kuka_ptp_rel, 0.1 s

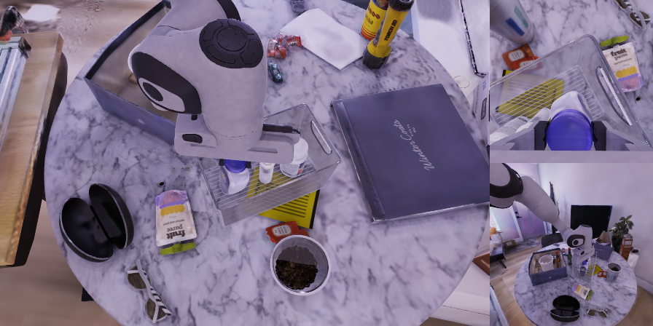R joints 9 38 -24 -110 25 143 114, 596 -155 133, -1 0 -100, -99 17 1, 42. Camera 593 -433 670, 3 45 -89, 100 -7 0

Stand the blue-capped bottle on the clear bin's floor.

GRIP(37.9)
